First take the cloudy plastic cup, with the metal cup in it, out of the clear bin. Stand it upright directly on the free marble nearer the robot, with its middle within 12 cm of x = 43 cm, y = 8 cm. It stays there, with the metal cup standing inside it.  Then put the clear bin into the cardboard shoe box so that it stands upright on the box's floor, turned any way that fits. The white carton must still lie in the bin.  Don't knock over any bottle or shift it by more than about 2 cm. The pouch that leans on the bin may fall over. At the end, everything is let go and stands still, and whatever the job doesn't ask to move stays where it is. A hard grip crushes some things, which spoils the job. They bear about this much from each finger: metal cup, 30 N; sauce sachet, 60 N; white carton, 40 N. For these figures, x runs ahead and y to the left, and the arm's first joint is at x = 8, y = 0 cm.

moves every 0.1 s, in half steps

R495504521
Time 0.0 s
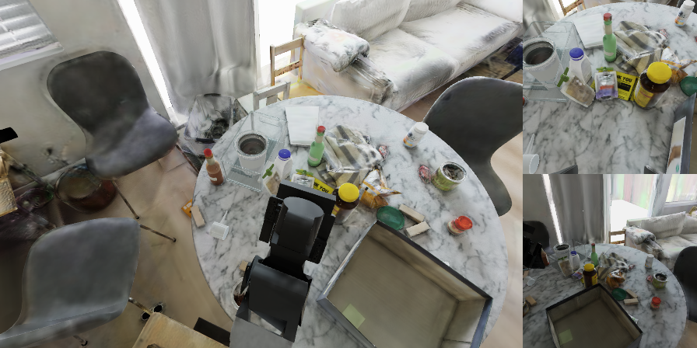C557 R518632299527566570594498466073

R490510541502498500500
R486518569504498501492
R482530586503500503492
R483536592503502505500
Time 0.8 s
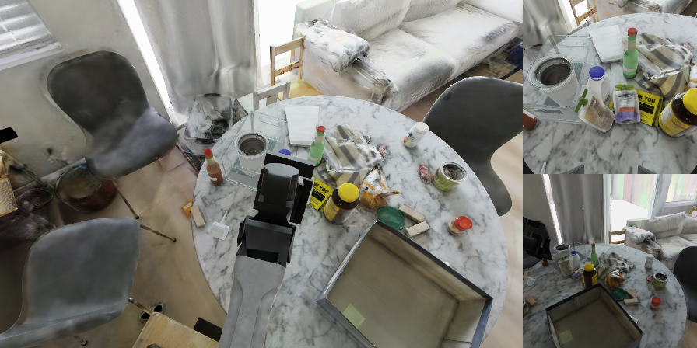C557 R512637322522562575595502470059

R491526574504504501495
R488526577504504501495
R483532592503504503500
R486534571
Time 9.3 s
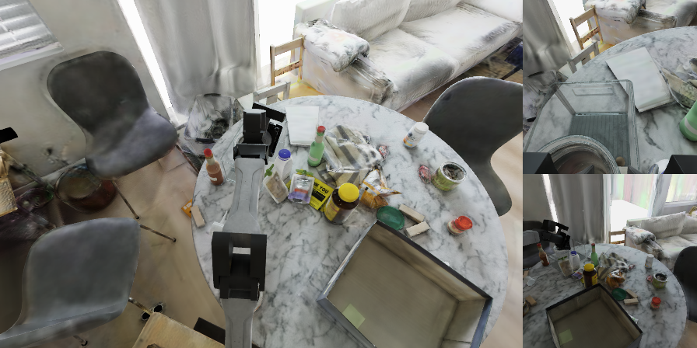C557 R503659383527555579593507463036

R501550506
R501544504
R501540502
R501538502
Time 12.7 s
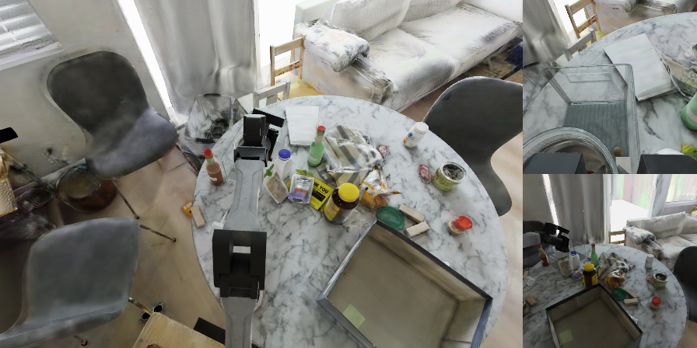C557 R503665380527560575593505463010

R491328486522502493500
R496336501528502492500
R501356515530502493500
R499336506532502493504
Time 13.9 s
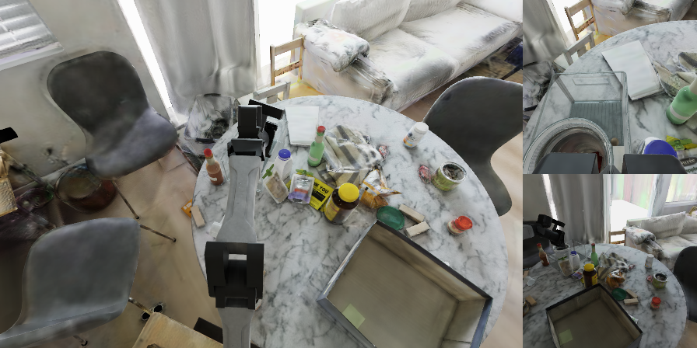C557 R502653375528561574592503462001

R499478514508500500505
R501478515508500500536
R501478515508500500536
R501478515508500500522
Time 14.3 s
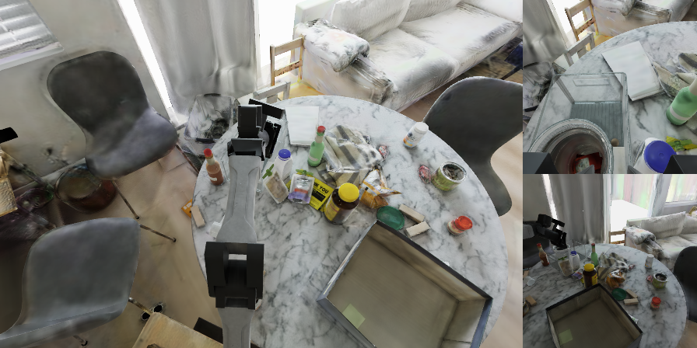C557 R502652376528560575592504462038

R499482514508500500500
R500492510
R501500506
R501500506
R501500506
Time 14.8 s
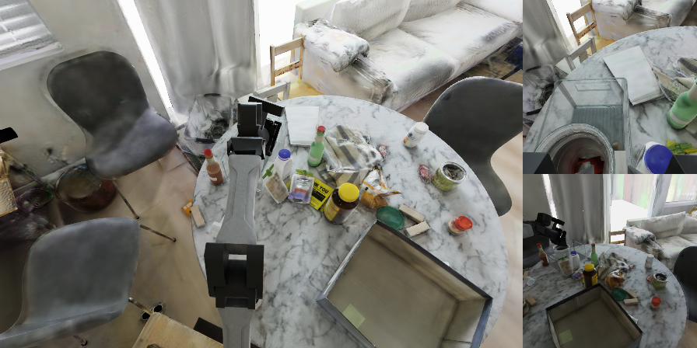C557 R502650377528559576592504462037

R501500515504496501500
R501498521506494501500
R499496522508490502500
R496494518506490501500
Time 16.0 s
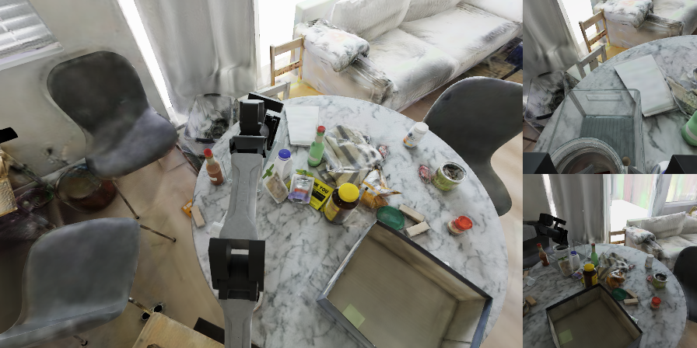C557 R500650383523554581594508468037

R505498497
R507500497
R505498497
hold
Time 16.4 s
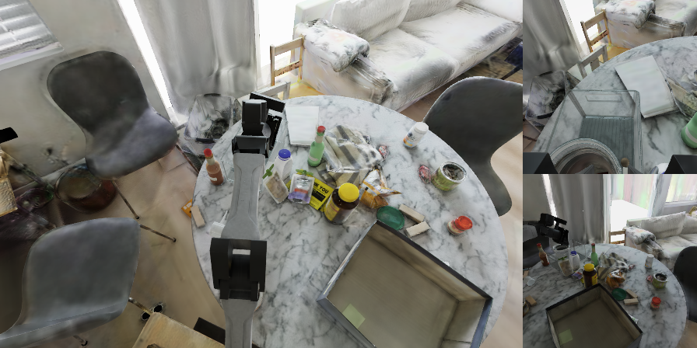C557 R501650383522554581595508469037

hold
R497500497
R497500497
R499498498
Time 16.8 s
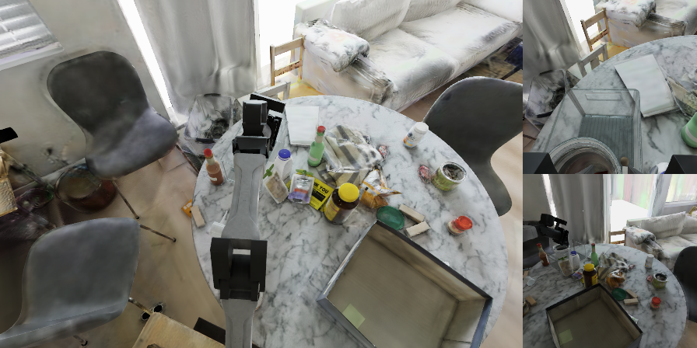C557 R501651383521555581595508470037

R499496498
R498492500
R498492500
R498490500
R500506502500500500500
R501524504
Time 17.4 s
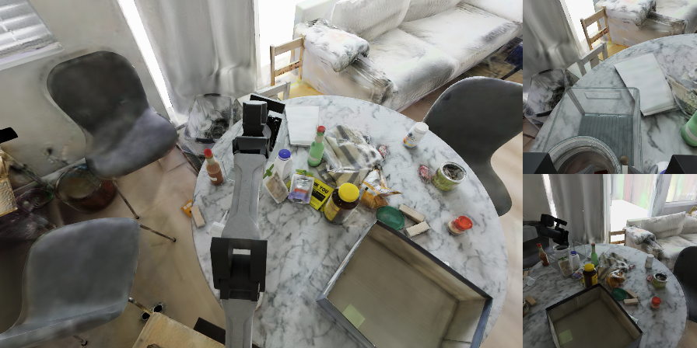C557 R501652383521555581595508470037

R503542507496500499500
R504550507
R506536510
R506548512
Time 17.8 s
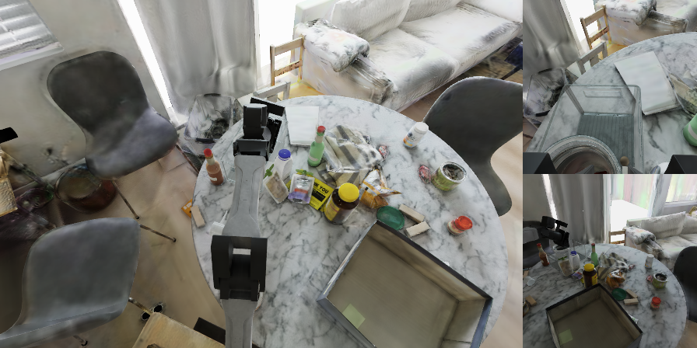C557 R502654383521555581595507470037

R504556509
R504558509
R504554507494500501500
R506554508
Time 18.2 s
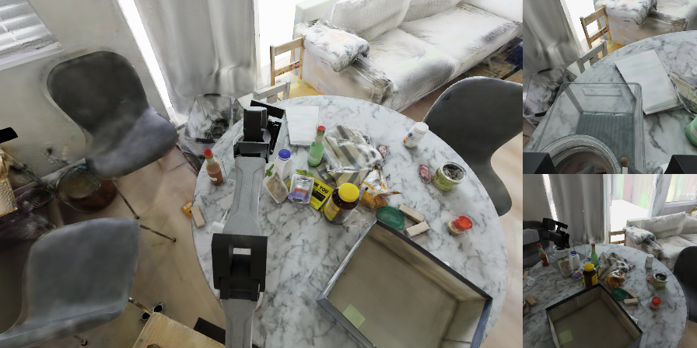C557 R502657384521555581595508470037

R504558509494500499500
R506564508494500501500
R504570507492500500500
R505568505492500500500
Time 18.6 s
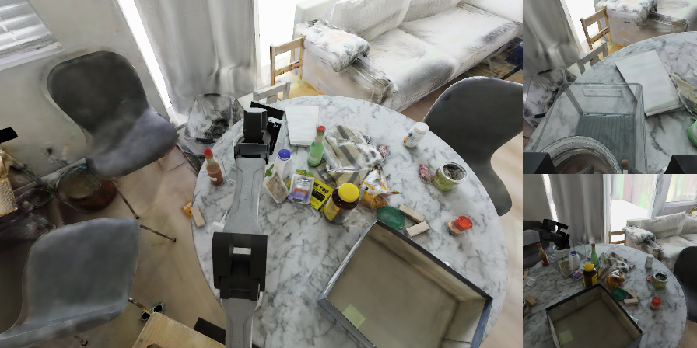C557 R502658385521554581595508470037

R505562505492500500500
R505554503492500500500
R505548503492500500500
R505546503492500500500
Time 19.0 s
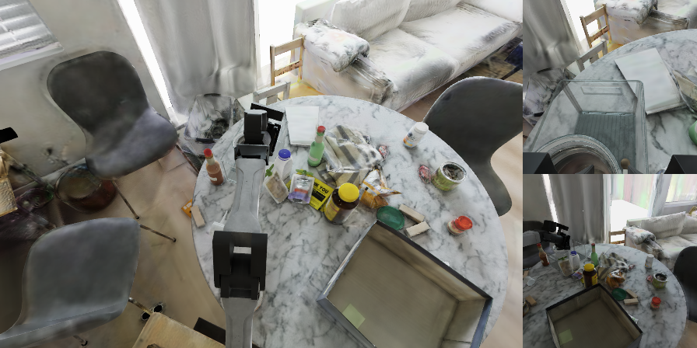C557 R502660385521555581595507470037

R505546503494500501500
R504536501
R504518501498500500493
R504504501500500500493
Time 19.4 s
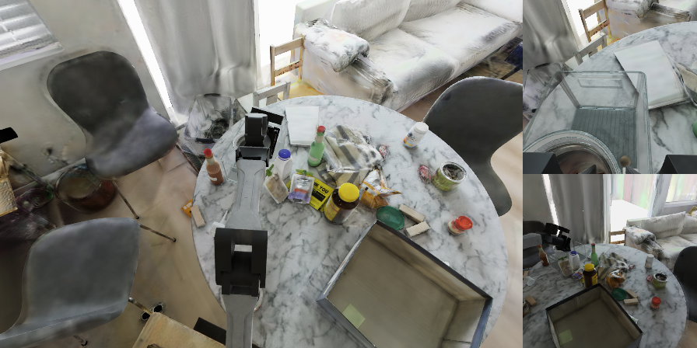C557 R502665385521556580595507470030

R504504499498500500485
R502504499498500500485
R500502500500500500486
R500500500500500500493
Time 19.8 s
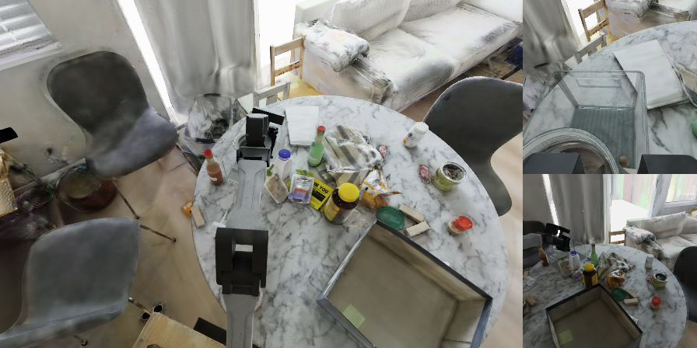C557 R502665385521557580595507470013

R500500500500500500495
R500500500500500500495
hold
hold
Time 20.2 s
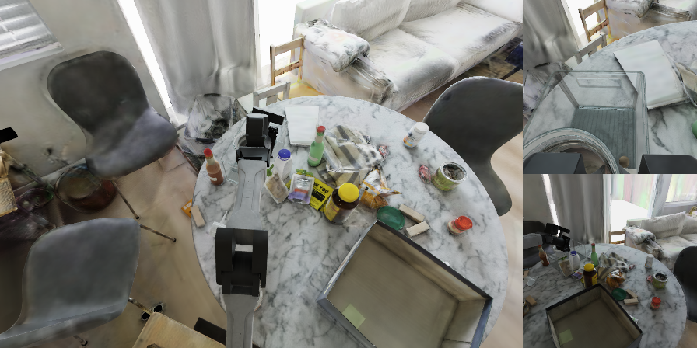C557 R502665385521557580595507470012

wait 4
R500490500
R500482500502502499490
R500472500
R500462500505502497490
R498464500507500497490
R498464500
R498464500
R498464500
R498464500
R498464500
R498466500
R498466500
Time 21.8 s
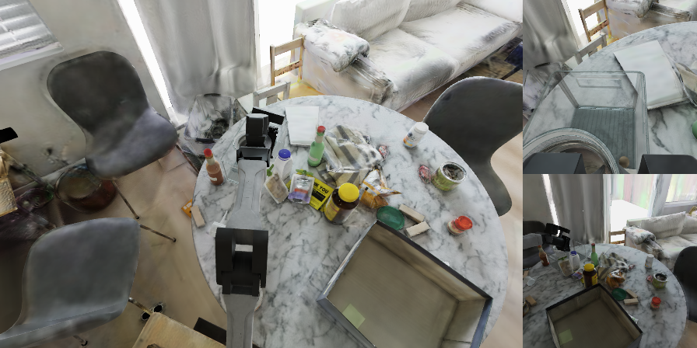C557 R502665385521557580595507471012

R498468500
R500468500
R500470500
R500472500
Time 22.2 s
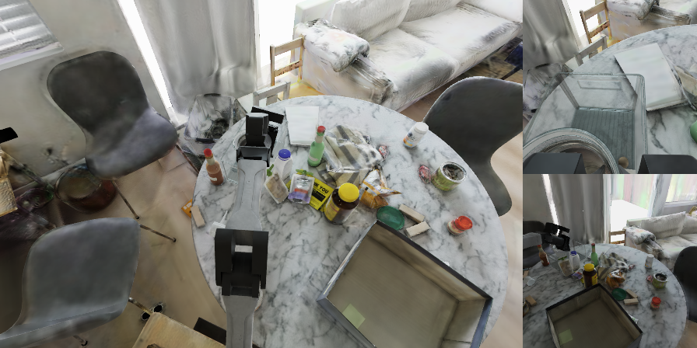C557 R502663385521556580596506471012

R500480500
R501492502
R501504502
R501508502
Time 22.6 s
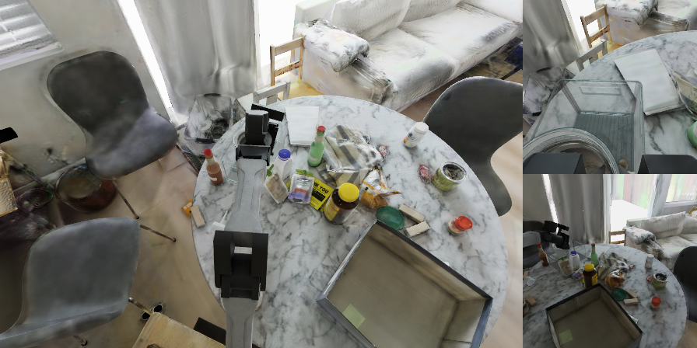C557 R502660385521554581595506471012

R500508502
R500508502
R500508502
R500508502
R500508502
R500508502
R500508502
R500484500502502500490
R499462498506502501490
R499426494510504500490
R500392490516504500490
R500356484521504497490
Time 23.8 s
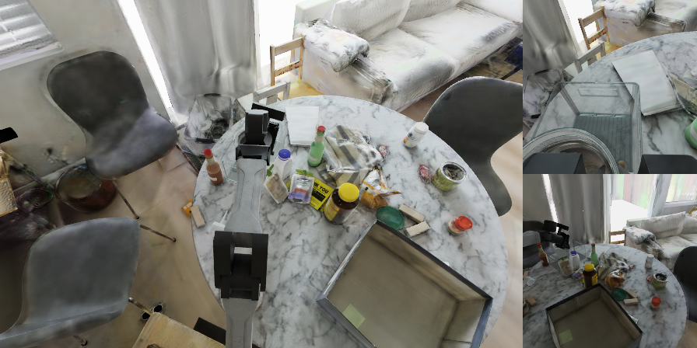C557 R503658385523553582595507469012

R499328477526502496490
R497354479521502497490
R494360472517500498490
R493370468513500497490
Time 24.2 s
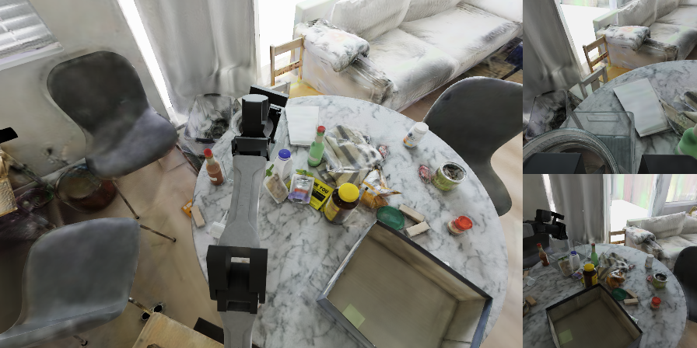C557 R504638383525542587595509469012

R496390448507500497490
R498400428
R503424408496498499490
R510454396490498500490
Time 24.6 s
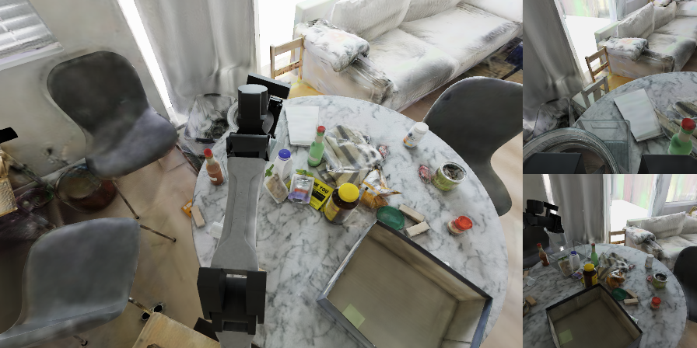C557 R503623375525538589595510469012

R510486404485496501490
R514508405479496501490
R520518404477496501490
R520518398477494503490
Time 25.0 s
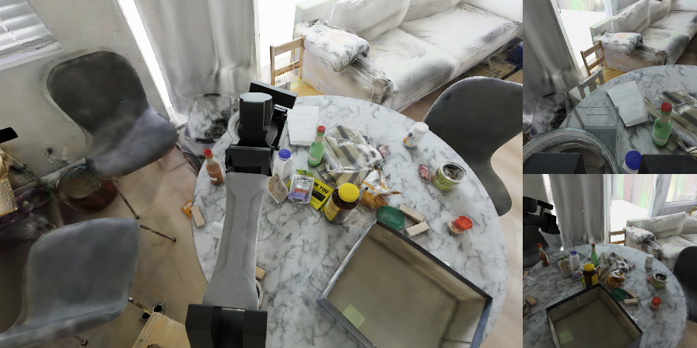C557 R506622362527543586594509466012

R510510420481492502490
R504504421485490503490
R503510415485488503490
R505522399481488504490
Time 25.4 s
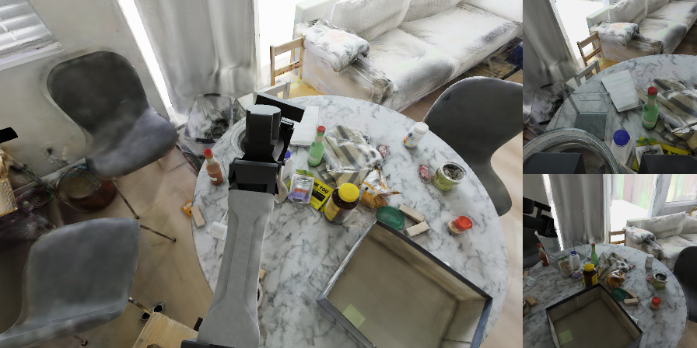C557 R508622350526548584594508466012

R509532399481488504490
R508540403483488502490
R504548413483488502490
R502560422485488503490
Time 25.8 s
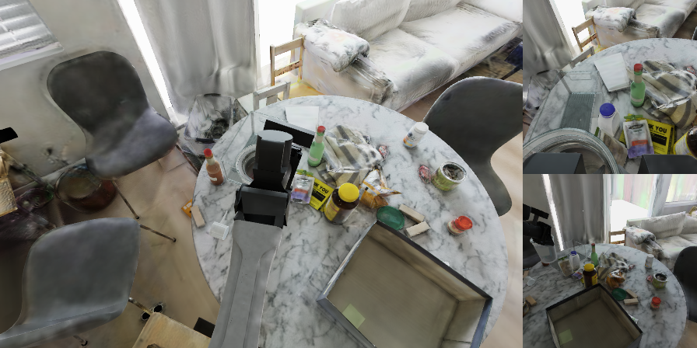C557 R511626337525553581594507466012

R501562433489488504490
R501558443493488503490
R502554449496488501490
R502550455500488500490
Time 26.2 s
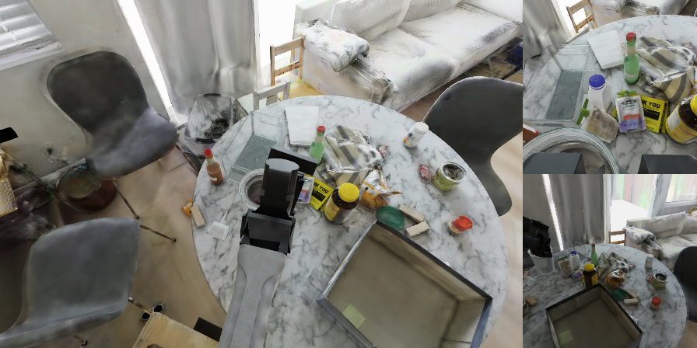C557 R513639325523560576594507466012

R502546457502488500490
R502550455502490500490
R504552456502490500490
R504550458500490502490
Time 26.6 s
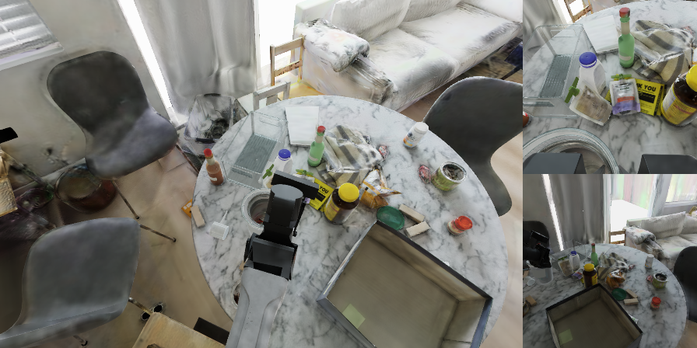C557 R514650316523562575594507466012

R502552466500488500490
R499548477502488500490
R495544485504488501490
R496528493504490501490
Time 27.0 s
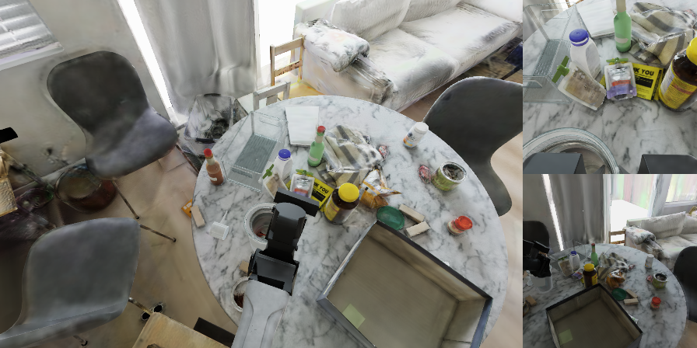C557 R515658311521564574594507467012

R496520499506490499490
R495516505506490499490
R495520503504490499490
R494520501502492500490
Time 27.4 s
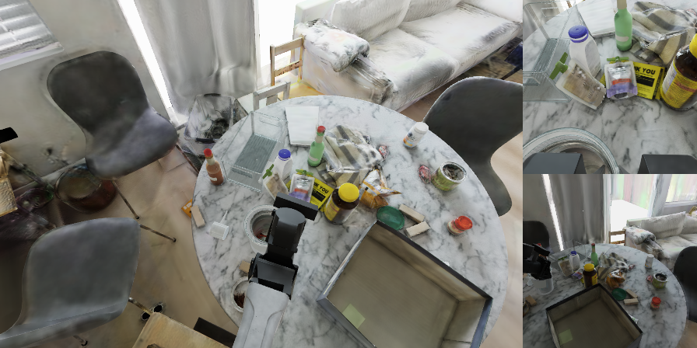C557 R515661311521563575594507467012

R494520501502492500490
R494524499500492500490
R494528499500492502490
R494530499498492501490
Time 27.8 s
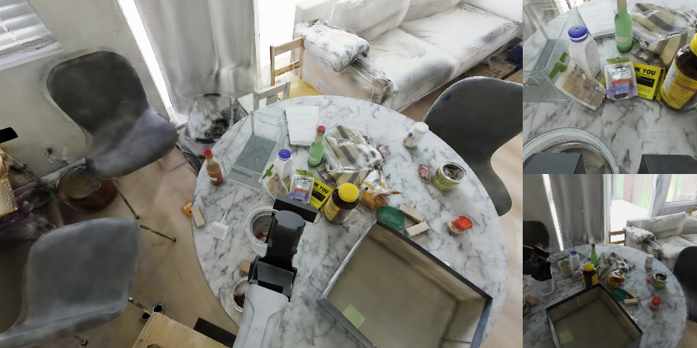C557 R515663311522561576594507468012

R494528499498492501490
R494524499498492501490
R493524496495492503490
R493524496495492503490
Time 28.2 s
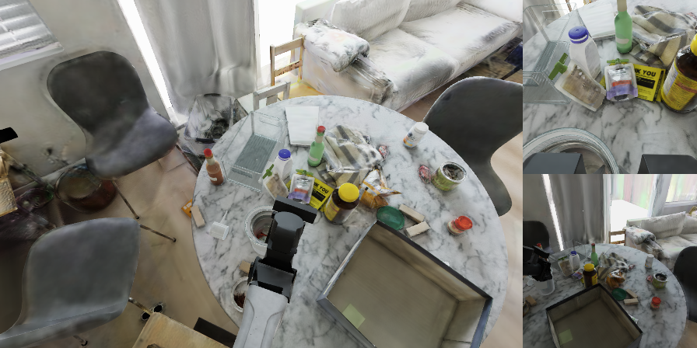C557 R515663312522560577594507468012

R493524496493492503490
R493524494493492503490
R493522494493492503490
R495518495495494503490
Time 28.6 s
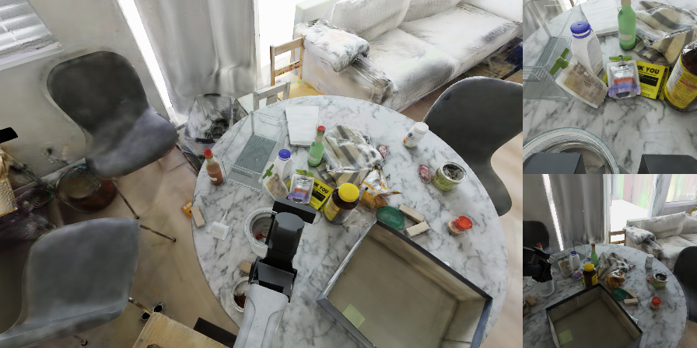C557 R515665312519561577595507470012

R497510497
R499504498
hold
hold
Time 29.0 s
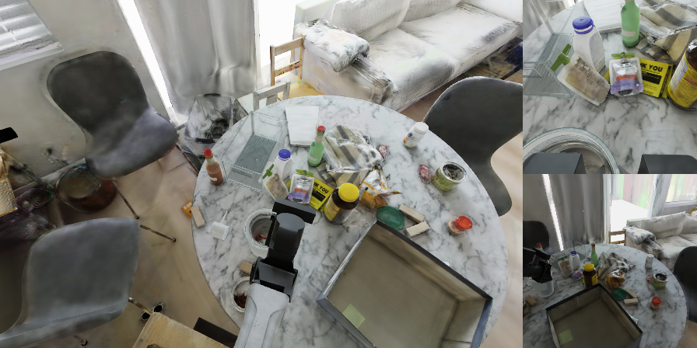C557 R514666311518562577596508472012

hold
R500500500500502500527
R500500500500502500527
R500500500500502500524
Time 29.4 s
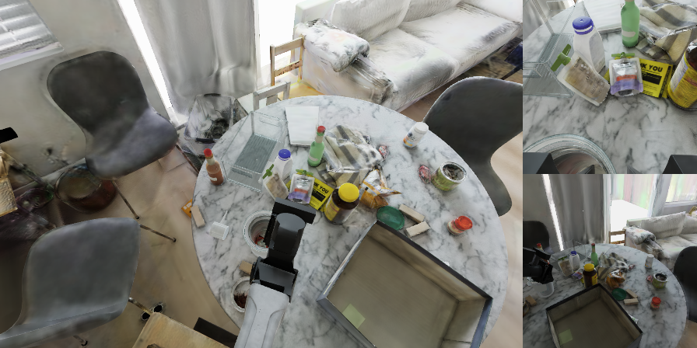C557 R514666311518562577596508472038

hold
hold
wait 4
R502480500
R501460502
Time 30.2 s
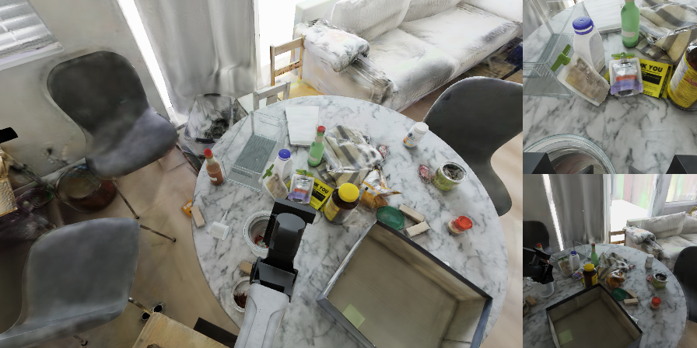C557 R514666311518562577596508472038

R503428507
R504396511
R501396529505502497500
R493418537505504497500
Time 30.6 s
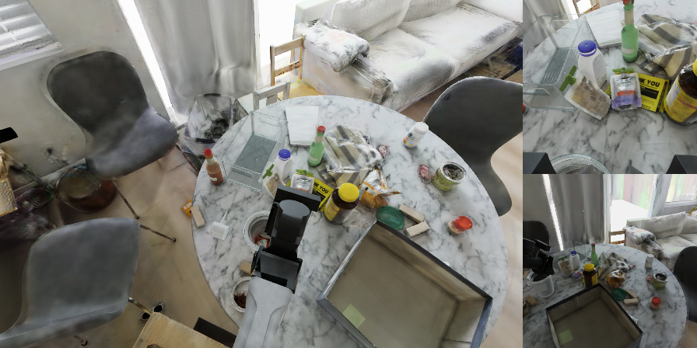C557 R516654316519559578596508472038

R486456550503506497500
R479484565501508496500
R482500570501508496500
R488494579506510493493
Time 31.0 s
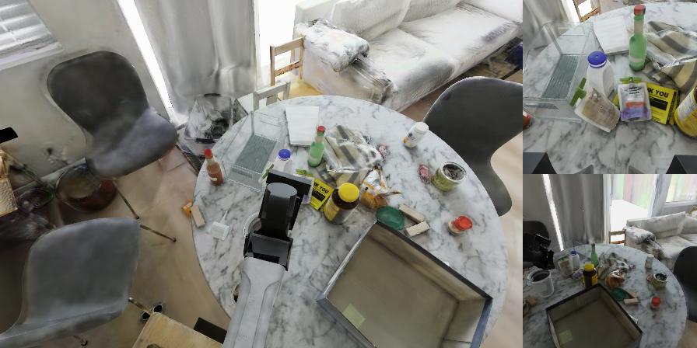C557 R511655324520560577596506471036

R495474593514512491493
R495460608521512488500
R492456613523512489500
R491460611523512489500
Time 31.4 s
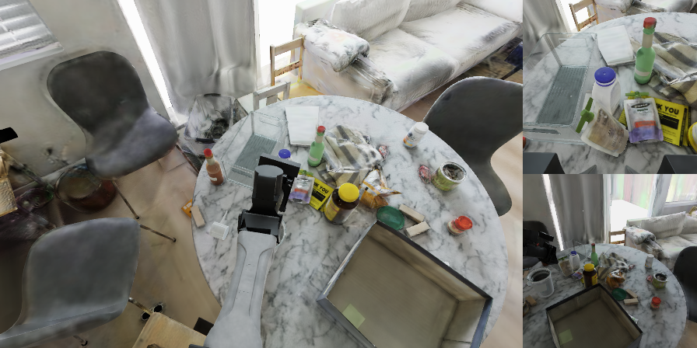C557 R509655336524557579595503469031

R491464609521512490500
R494468605521512490495
R496472606518512492495
R495474600516510491500
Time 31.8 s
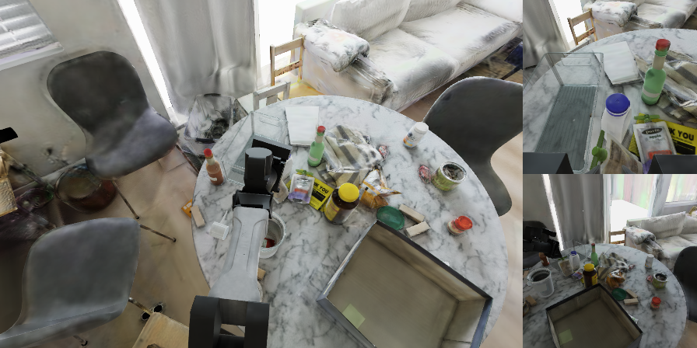C557 R507655353530550581594501465024

R497478592514508493500
R498482578512506494500
R499484566511506496500
R499484555509506498500
